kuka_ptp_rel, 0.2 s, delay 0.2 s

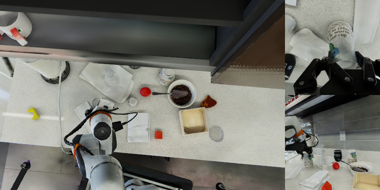R joints 36 -11 7 -163 22 181 -18, 378 292 112, 38 30 -88, -61 79 1, 63. Camera 232 20 1462, 19 5 -98, 27 -96 0

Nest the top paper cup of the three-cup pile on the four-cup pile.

PTP_REL {A1 -1.58, A2 -1.17, A3 1.42, A4 0.07, A5 -0.84, A6 -1.20, A7 0.84}
GRIP(63.4)
